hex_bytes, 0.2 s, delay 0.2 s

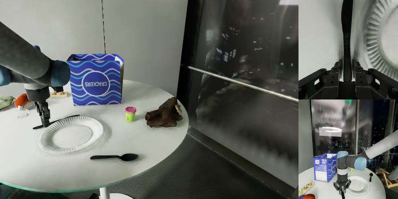R -409 418 620, 0 100 -1, 68 0 -73, 19. Camera 438, 2 43 90, 100 -5 0

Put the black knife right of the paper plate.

7F0805598800800800FEF
